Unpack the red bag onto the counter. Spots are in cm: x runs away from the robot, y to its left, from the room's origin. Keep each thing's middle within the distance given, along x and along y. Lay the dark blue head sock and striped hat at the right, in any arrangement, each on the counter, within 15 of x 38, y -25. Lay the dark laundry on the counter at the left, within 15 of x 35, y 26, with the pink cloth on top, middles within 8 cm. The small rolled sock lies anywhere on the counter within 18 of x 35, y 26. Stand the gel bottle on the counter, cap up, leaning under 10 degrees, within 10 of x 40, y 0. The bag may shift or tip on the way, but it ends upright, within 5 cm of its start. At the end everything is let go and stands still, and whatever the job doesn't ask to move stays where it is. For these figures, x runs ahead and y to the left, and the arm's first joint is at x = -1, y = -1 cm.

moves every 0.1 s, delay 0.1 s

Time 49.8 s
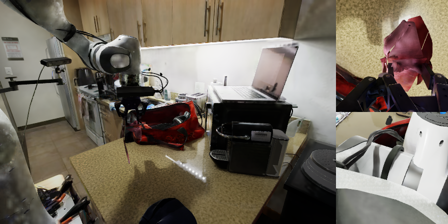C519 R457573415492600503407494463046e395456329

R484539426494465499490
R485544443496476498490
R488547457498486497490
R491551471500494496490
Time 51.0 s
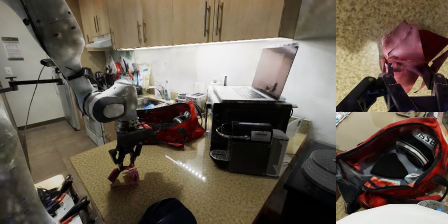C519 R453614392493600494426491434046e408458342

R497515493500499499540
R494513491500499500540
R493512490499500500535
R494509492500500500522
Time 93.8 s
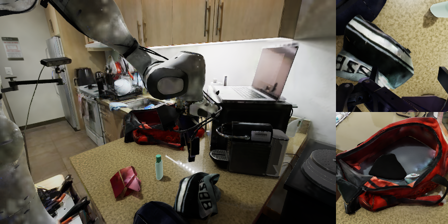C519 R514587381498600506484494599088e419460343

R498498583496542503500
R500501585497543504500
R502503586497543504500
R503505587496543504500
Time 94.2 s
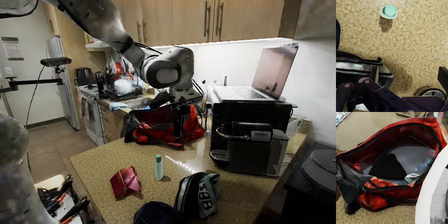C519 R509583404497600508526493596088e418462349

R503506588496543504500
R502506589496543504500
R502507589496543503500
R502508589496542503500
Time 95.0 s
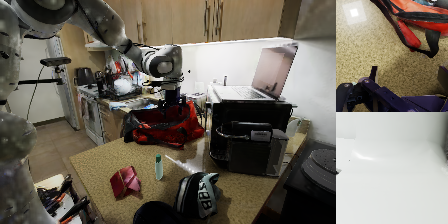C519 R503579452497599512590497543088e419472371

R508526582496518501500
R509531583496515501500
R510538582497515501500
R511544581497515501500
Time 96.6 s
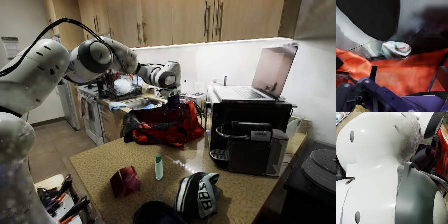C519 R506599491498599511599500513088e429506397

R501508506
R501501504
R501496502
R500494500
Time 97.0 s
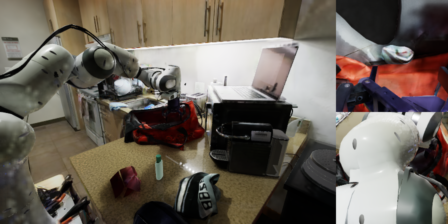C519 R506603493498600510599500513088e430510398

R499495499
R499497498
R498499497
R498499497
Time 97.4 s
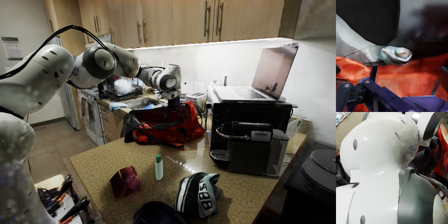C519 R506602494498599510599500513088e430510398

R498499497
R498499497
R498499497
R498499497
R498499497
R498499497
R498499497
R498499498
R498499499
hold
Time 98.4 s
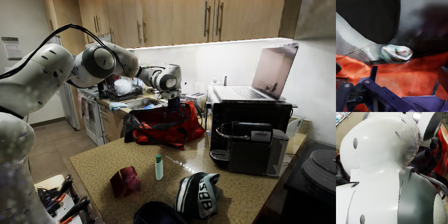C519 R506602493498599510599501513088e430509398

hold
hold
R502501501
R503501501
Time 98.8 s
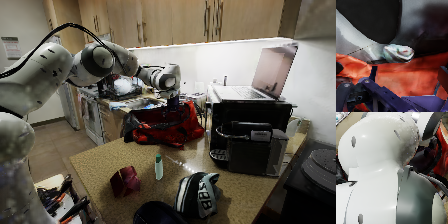C519 R505602493498599510599501513088e430509398

R503501501
R503512501500497499500
R502523501500495499500
R502538501500492499500
R502551503501490498500
R503552505501490498500
R504549506501492498500
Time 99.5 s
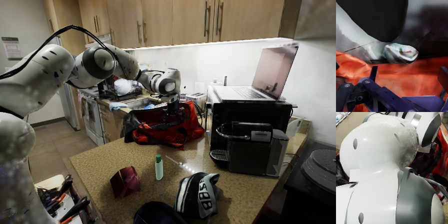C519 R504609491498600509598501520088e430511398

R505539507502495499500
R506530508502497500500
R506525508502498500500
R506523509
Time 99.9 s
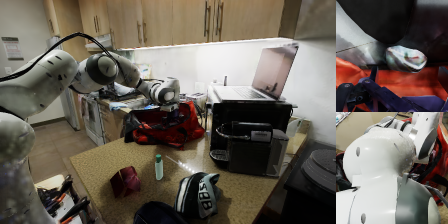C519 R504621490498600508597500524088e430516400

R507522511503499500500
R507522511503499500500
R506521509503499500500
R504520507503498500500
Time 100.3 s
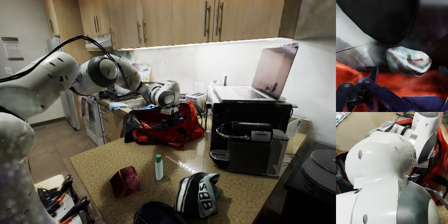C519 R504625490498600508597500524088e431518400

R504515508503498500500
R504512508
R504509507
R504507507
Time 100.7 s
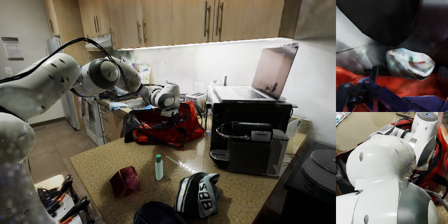C519 R504627490498600508597500525088e431519400

R504507507
R504507507
R504507506
R504506506
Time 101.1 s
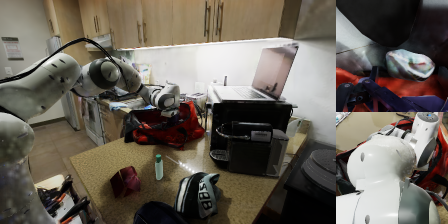C519 R504628490498600509597500525088e431519400

R504504505
R502501505
R501500503
R500499501
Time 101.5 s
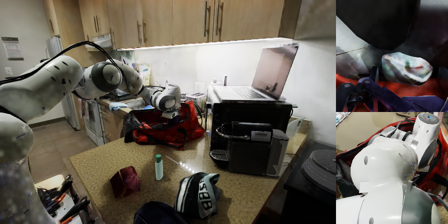C519 R505630492498599511597499526088e432522400

R499498500
R499498498
R499499498
R499499497
R499499497
R499499498
R498499498
R498499498
R498499498
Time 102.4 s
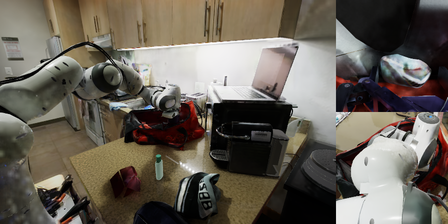C519 R505630492498599511597499526088e432522400

R499499499
hold
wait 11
R500499499499500500460
R500500499499500500460
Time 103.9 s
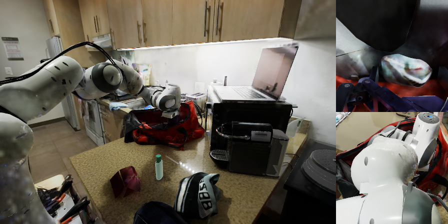C519 R505629492498599510597499526088e432522400

R500500499499500500460
R501500500500500499460
R501501500500500499460
R501501500500500499460
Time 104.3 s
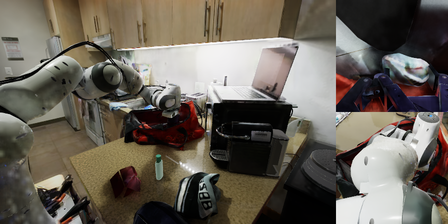C519 R504629492497599510597500526056e432522400

R501501500500500499460
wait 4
R501490499
R501479499
R500462499
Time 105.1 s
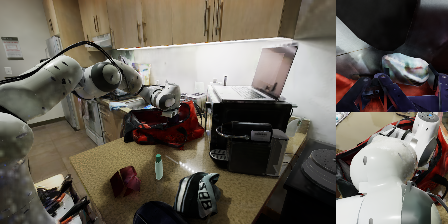C519 R505628492498599510597499526056e432521400

R498448498
R495440495
R492437491
R491435487498500502490
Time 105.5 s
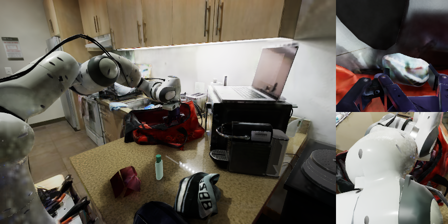C519 R506615494500599512597497525056e431515399

R490434485497500502490
R489440484497500502490
R489446485
R490461486
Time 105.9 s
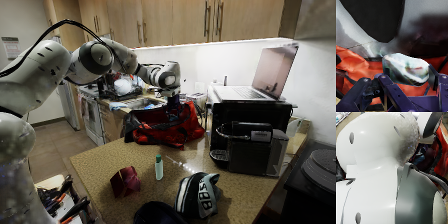C519 R505596493499599512597498525056e429505397

R492473488
R493487489
R495495491
R495500492
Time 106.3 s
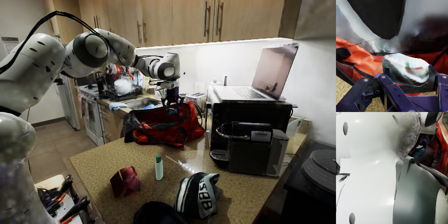C519 R504587492499599512597498525056e427500394

R495500492
R496499493
R496498493
R496498494
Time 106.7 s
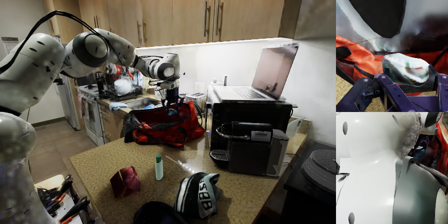C519 R504587491499599511597499525056e427500394

R497497496
R497497498
R498498499
hold
